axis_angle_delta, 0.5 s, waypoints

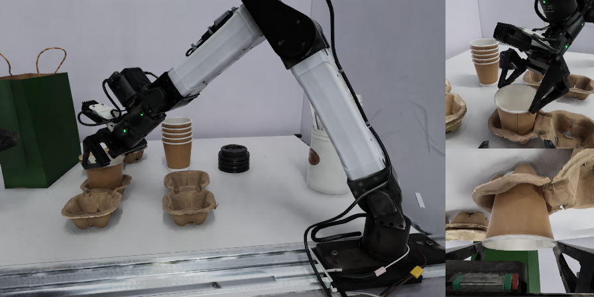R 302 96 102, 41 66 -63, -85 52 0, 88. L 248 252 168, 32 -95 -4, -95 -32 1, 36. Camera -395 -84 339, 94 -13 -31, -13 -99 0

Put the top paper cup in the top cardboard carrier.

right position: 0.1 0.0 0.8; rotation: 0.87 -0.50 0.00 0.8; gripper: 9.3
left position: 0.0 0.0 0.0; rotation: 0.63 -0.54 -0.55 0.1; gripper: 3.6
